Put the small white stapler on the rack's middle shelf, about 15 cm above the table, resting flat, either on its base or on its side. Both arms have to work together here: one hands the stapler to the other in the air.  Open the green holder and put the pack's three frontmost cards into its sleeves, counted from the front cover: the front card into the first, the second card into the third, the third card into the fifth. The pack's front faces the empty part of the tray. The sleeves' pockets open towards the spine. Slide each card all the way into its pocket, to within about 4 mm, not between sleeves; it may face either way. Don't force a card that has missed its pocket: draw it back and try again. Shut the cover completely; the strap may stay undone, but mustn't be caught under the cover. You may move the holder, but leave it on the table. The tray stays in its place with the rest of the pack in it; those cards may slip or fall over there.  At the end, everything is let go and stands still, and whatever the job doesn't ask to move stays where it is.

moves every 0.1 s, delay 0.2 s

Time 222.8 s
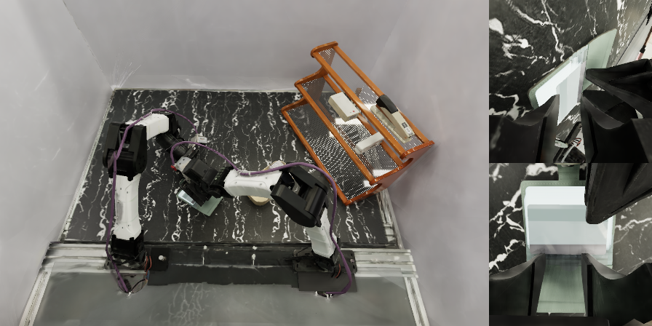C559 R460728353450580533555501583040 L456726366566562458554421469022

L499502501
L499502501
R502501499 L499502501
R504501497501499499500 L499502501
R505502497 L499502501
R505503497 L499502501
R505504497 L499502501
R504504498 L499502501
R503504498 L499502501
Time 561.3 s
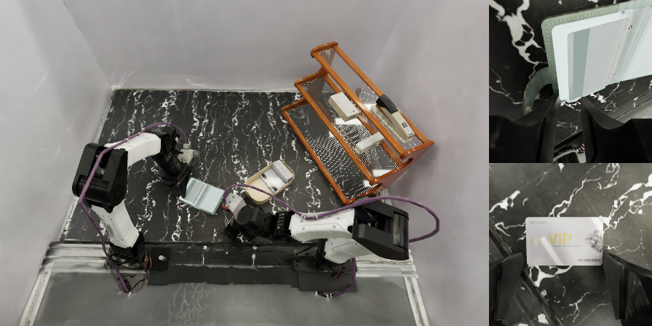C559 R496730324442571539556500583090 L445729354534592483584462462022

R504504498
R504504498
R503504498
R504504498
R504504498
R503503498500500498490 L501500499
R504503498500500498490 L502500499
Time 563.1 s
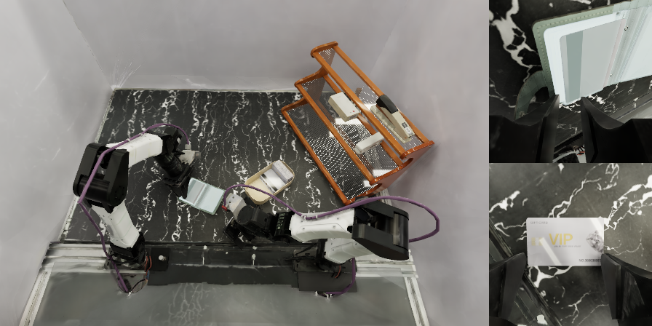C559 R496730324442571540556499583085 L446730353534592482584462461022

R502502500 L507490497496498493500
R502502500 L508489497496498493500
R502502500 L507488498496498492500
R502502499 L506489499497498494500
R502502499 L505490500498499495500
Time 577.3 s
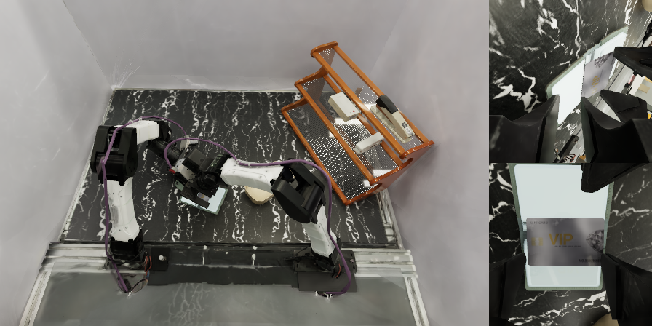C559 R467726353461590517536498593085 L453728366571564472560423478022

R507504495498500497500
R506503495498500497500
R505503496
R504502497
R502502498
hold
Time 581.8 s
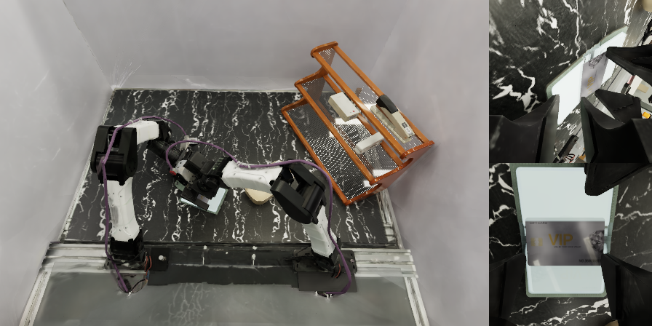C559 R466728352457588519537498593085 L453728366572564471560423478022

R499497503502499504500
R499497503502499503500
R499497502502499503500
R499497502
R499497502
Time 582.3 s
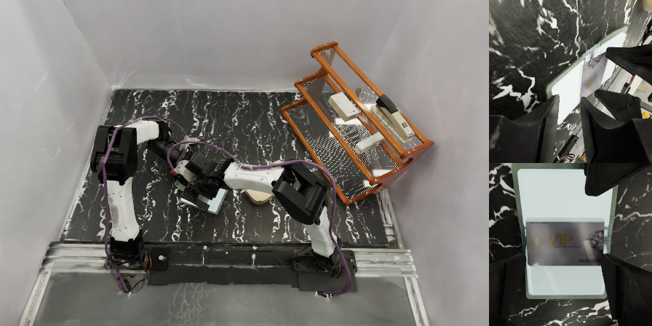C559 R465728352455587519537498593085 L453728366572563471560423478022

R499497502
R499497501
R499497501
R499498500
R499498501
R499498501
R499498501
R499498500
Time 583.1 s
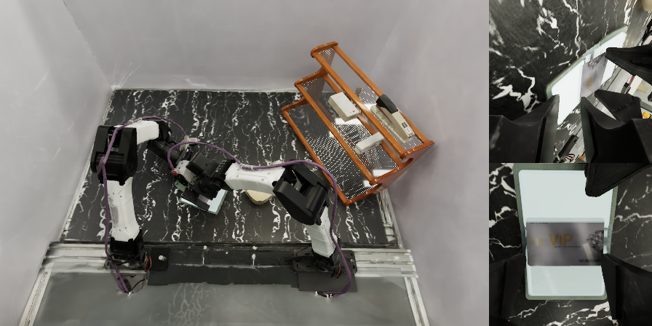C559 R465728352454587520536498593085 L453728366572563471560423478022

R499498500
R499498501
R499498501
R500498501501500501500
R499498500501500503500
R499498501501500504500
R499498500502500504500
R499498500501501504500
R499499500501501504500
R500499501501501505500
R501499500501502504500
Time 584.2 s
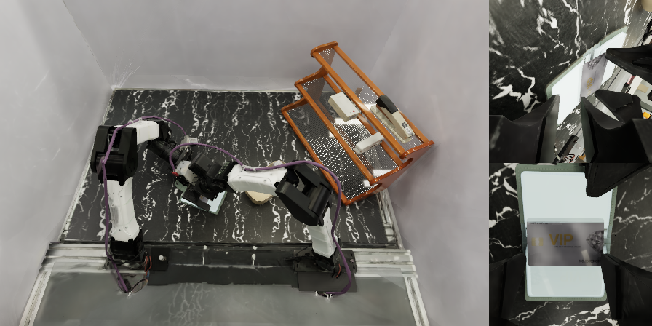C559 R465728352449584521534498594082 L453728366572563471560423478022

R503499500500502502500
R503499500
R504499500
R505500500498503499500
R506501499498503498500
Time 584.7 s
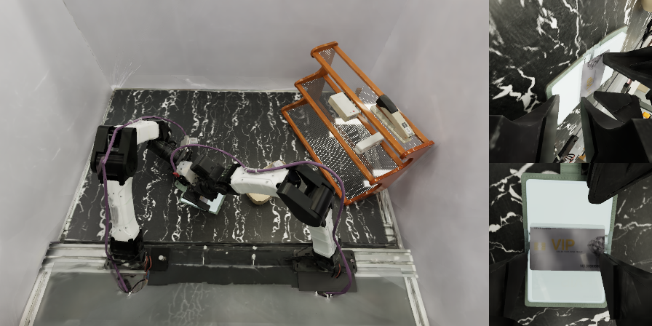C559 R463727353445581522534497594081 L453728366572563471560423478022

R506502499498503498514
R506503498498502498500
R506504498498502498496
R506504498498502498490
R505504498498501498492
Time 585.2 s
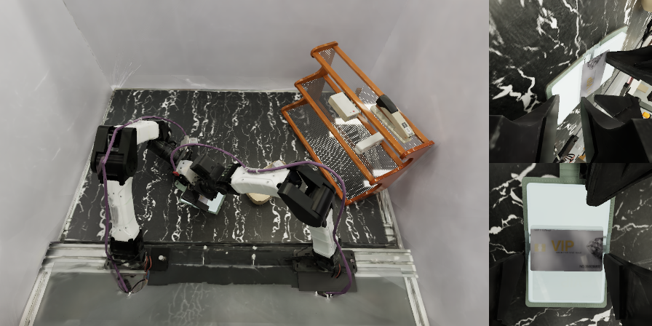C559 R463726353445580523535497594089 L453728366572563471560423478022

R504503498
R502502499
hold
hold
hold
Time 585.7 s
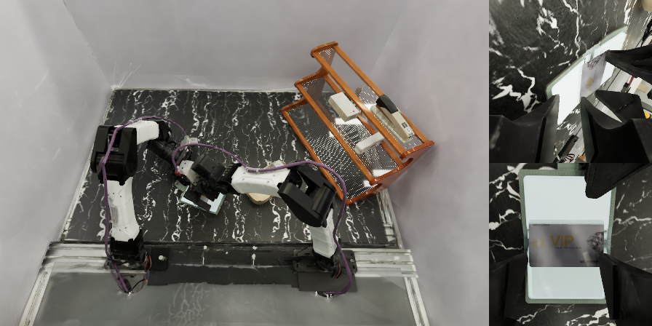C559 R465727352447582522536498593081 L453728366572563471560423478022

hold
R498500501500500500511
R496501502500500500511
R495502503500500500508
R494502503
R493503504
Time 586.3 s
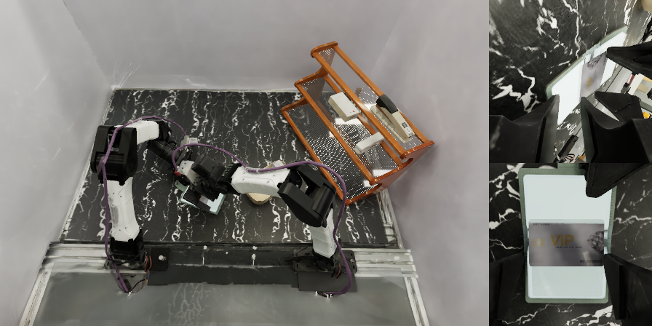C559 R465727352447582522536498593091 L453728366572563471560423478022

R492504504
R492505504
R491506505
R491506505
R491506505
R491506504
R491506504
R493506503
R495503502
R497500501
R498500501
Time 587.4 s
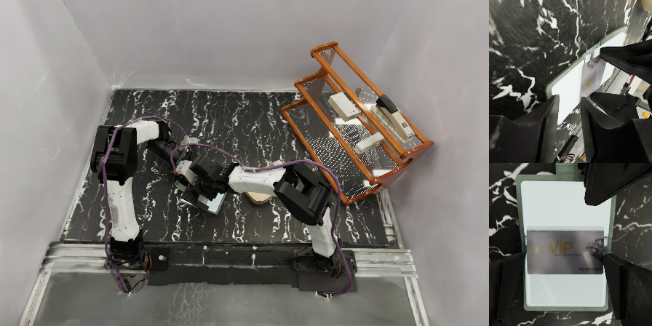C559 R463729353447582522536499593091 L453728366572563471560423478022

hold
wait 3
R499499500501499501490
R499499500501500500490
R500499500500500500492
hold
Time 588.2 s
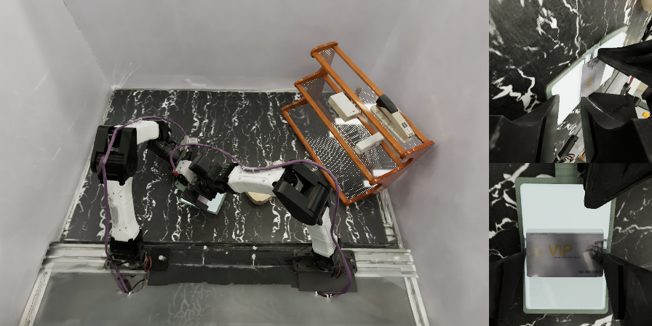C559 R463729353447582522536499593085 L453728366572563471560423478022

hold
hold
R500500500500500500506
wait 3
R500499500
R500498500
R500497500
R500496500
R500496500
R500496500
R500496500
R500496500
R500496500
R500497500
R500497500
R500497500
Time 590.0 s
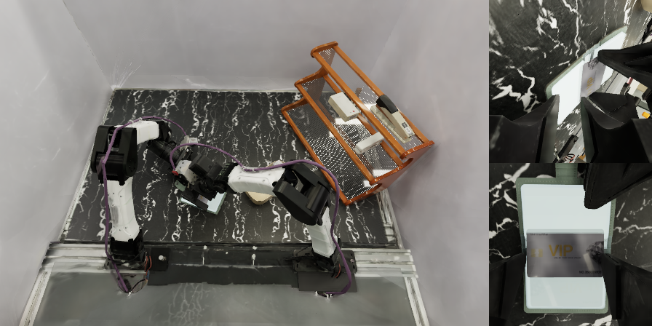C559 R463729353447582522536499593085 L453728366572563471559423478022

R500498500
R500498500
R500498500
R500498500
R500498500
R500498500
R500498500
R500498500
R501498499
R502498499
R502498499
R503498499
R504498498
R505497498
R505498498
R505498498
R505498498
R504499498
R505499498
R504499498
R502500499
hold
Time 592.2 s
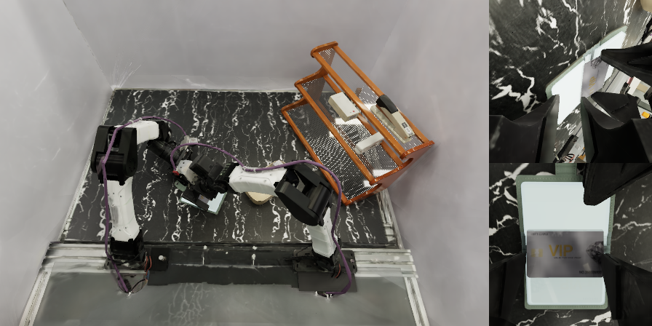C559 R464728353447582522536498593085 L453728365572563471559422479022

hold
hold
R499502501
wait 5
R499501501
R498501501
R497501501
R496501502
R495501502
R494501502
R493500502
R492500503
R493500503
R495502502
R498506500
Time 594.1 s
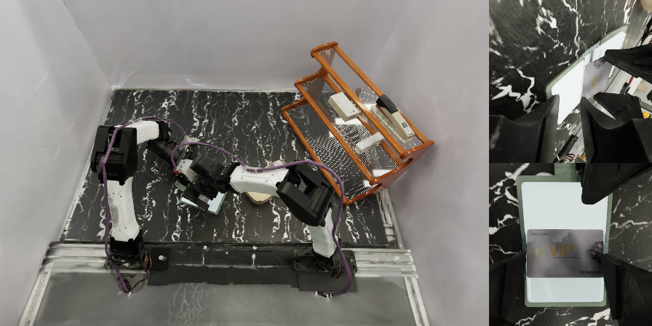C559 R463726354446581523537498593085 L453728365572563471559422478022

R499507499
R499507499
R499507499
R500506499
R501504498
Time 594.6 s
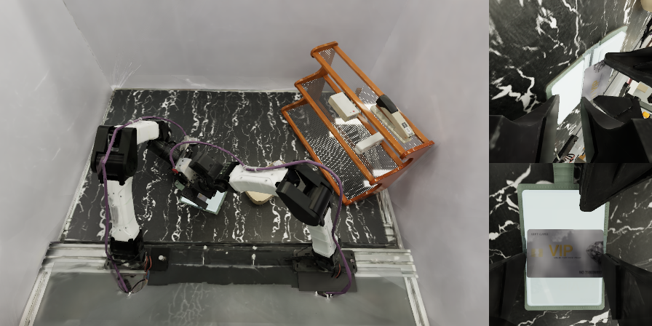C559 R462727354446581523537498593085 L453728365572563471559422478022

R502502497
R503501497
R502501497
R502501498
R501500498
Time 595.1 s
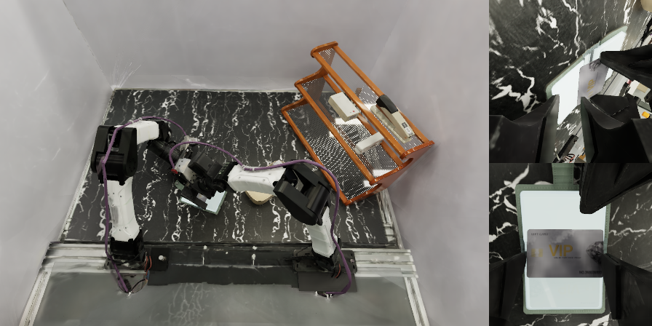C559 R462728354446581523537498593085 L453728365572563471559422478022

hold
hold
R501500500500500498500
R502500499499500497500
R502500499499500496500
R502502499498500495500
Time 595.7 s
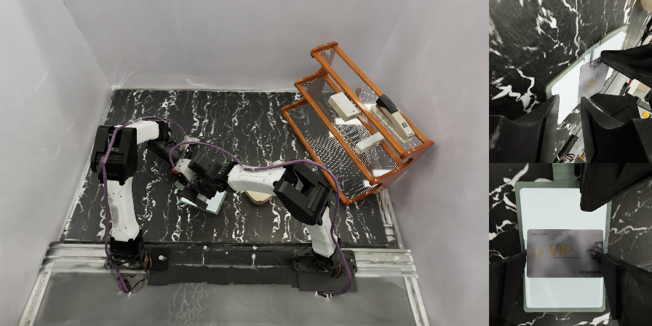C559 R463727354448582522537498593085 L453728365572563471559422478022

R503504498498500494500
R504506497498499494500
R505506496498499494500
R505505496498499494500
R503504497499500496500
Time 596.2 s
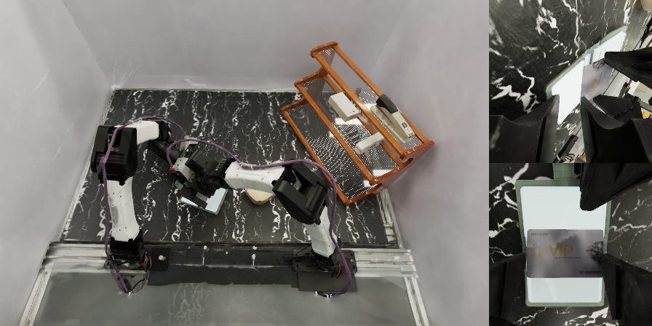C559 R463727354451585520537499593085 L453728365572563471559422478022

R502503498500500497500
R502504498
R501503498
R499503499
R499503499
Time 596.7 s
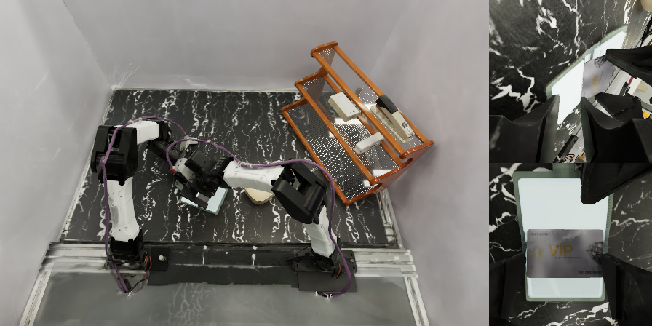C559 R464727353454587519537499593085 L453728365572563471559422478022

R499502499
hold
hold
hold
hold
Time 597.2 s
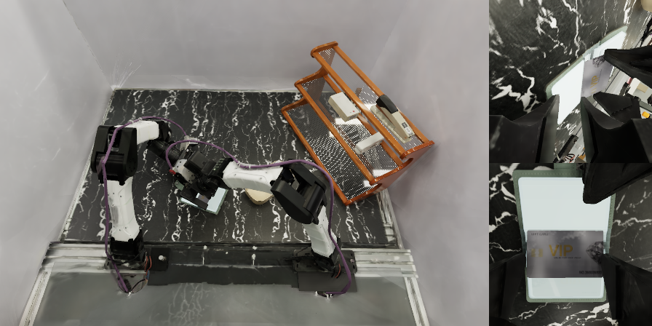C559 R464728353455587519537498593085 L453728365572563471559422478022

R499500501
R498501501
R497501501
R497501501
R497502501
R498502500
R497502501
R497503501500499501500
R496503501
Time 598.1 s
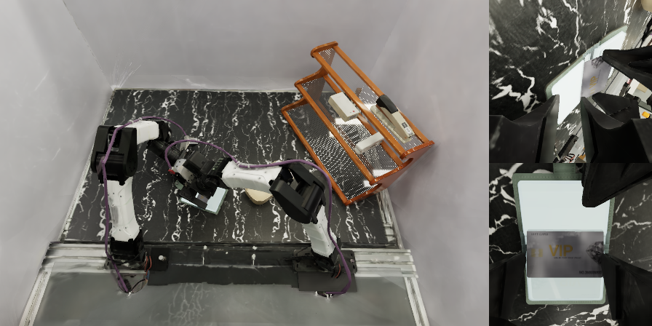C559 R463728353455587519537498593085 L453728365572563471559423478022

R495503501501500502500
R495503501
R496503501
R496503501
R496503501
R496503501
R496502501
R496502501
R496502501
R497501501
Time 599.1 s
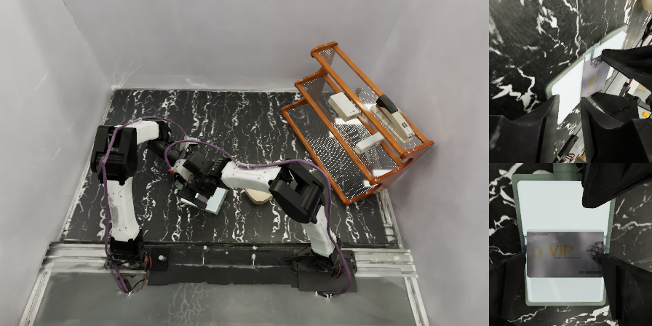C559 R463728354455587519537498593085 L453728365572563471559423478022

R497500501
R498499501
R498498501
R499498500
R499498501
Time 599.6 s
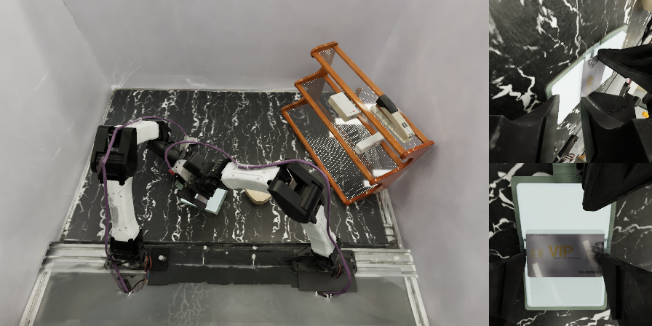C559 R463729354454587520537498593085 L453728365572563471560423478022

R499498500
R499498500
R499498500
R499498500
R499498500
R499498501 L500498501
R500498500 L500496501
R500498500 L500495501
R500498500 L500494501
L499494502
L498495503
L497496503
L496496503
L496498503
L497499504
L497500504
L497501504
L497501504
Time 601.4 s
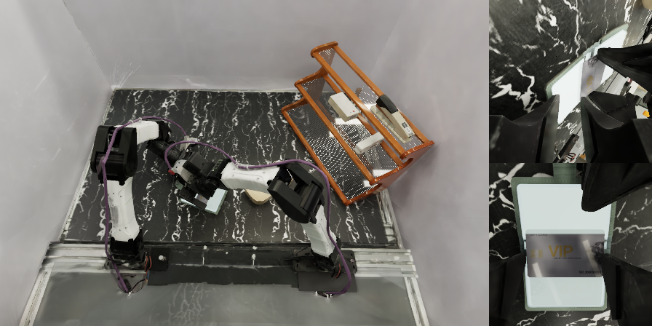C559 R463729354454587520537498593085 L453728365572563471559423478022

L497501504
L497501504
L497501504
L497501504
L497501504
L497501504
L497501504
L497501504
L497501504
L497501504
L497501504
L497501504
L498499503
L500497503
L500495503
L500492503
L500489503
L500486503
L498487504
L496489505
L497489506
L498488507
L500488507502498497500
L504486508501497496500
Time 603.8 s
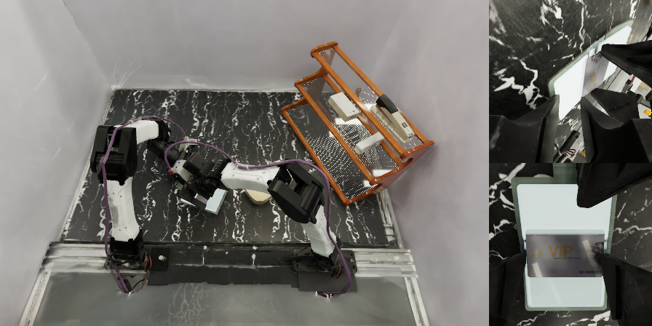C559 R462729354454586520536498593085 L451729364568566469562425477022

L504486508501497495500
L504486508501497495500
L504487507501497495500
R503501500 L505488505500497495500
R503501499 L507489502499498496500
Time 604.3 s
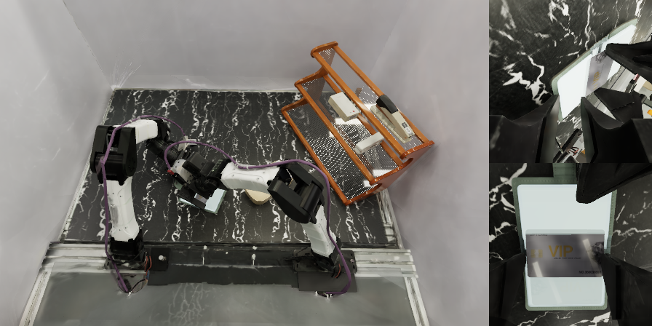C559 R462729354453586520536498593085 L450729366568567470562426476022

R503501499 L507490500499498496500
R503501499 L506492500499499496500
R503501499 L505494500499499497500
R503501499 L504495500
R503501500 L502498500
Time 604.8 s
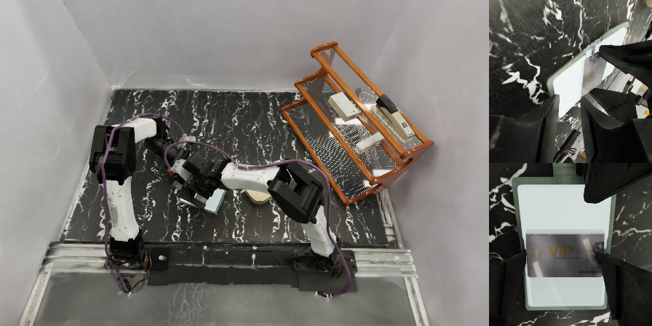C559 R462729354453586521536498593085 L451727366571564471560423478022

R503501499
R503501499
R502501499
R502501500
R502501500500500501500
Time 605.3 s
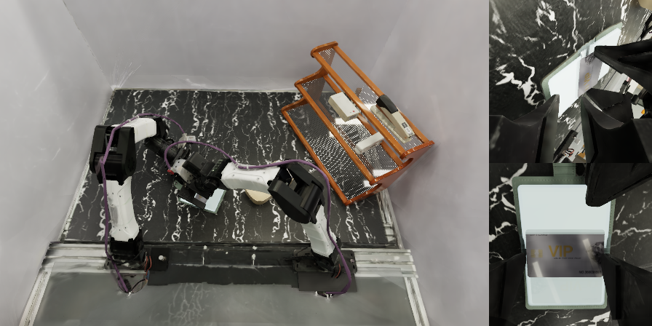C559 R462729354453586520536498593085 L451726366572563471560423478022

R502501500500500502500
R502500500501500504500
R501500500502500505500
R498500501503500507500
R496500502503500507500
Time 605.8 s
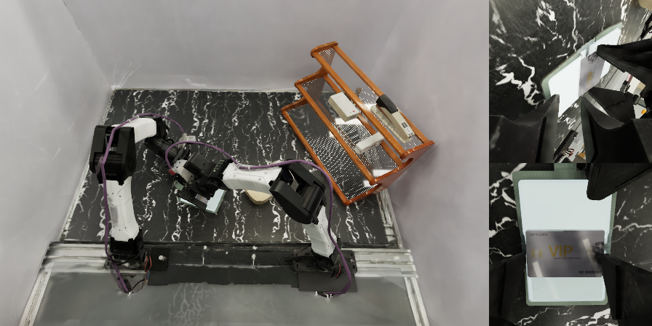C559 R463728353453586521536498593085 L451726366572563471560423478022

R495500503503500508500
R495500503502500508500
R495500503502499508500
R495499503502499508500
R494500503502500507500
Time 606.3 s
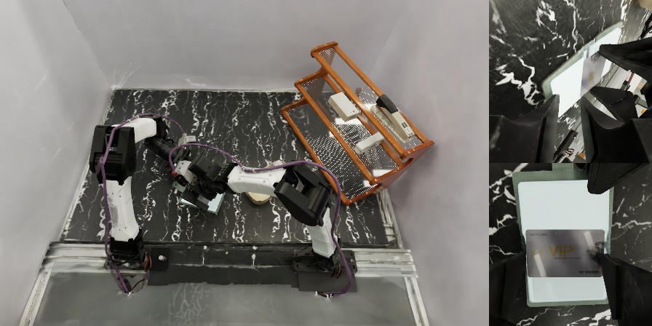C559 R464728353447582523536497593085 L451726366572563471560423478022

R495500504501500506500
R495500504501500505500
R495500504501500504500
R495500504501500504500
R496500504501500503500
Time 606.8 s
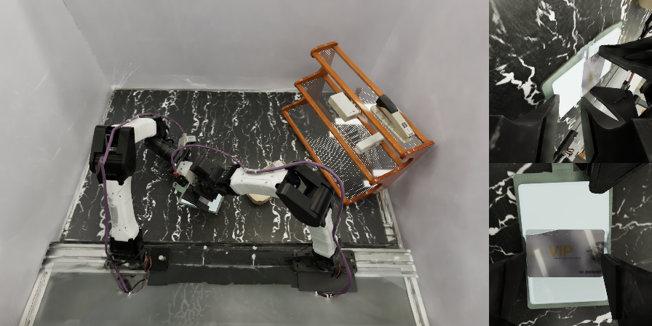C559 R463728353445580524536497593085 L451726366572563471560423478022

R497500503
R498500502
hold
hold
hold
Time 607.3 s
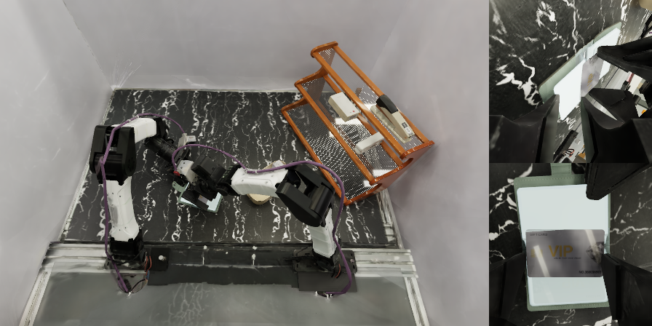C559 R462728354443578525536497593085 L451726367572564471560423478022

hold
hold
hold
R501502499
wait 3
R500501500499498500500
R499501501499497500500
R499501501499495500500
R498501502500495499500
R497501502500496499500
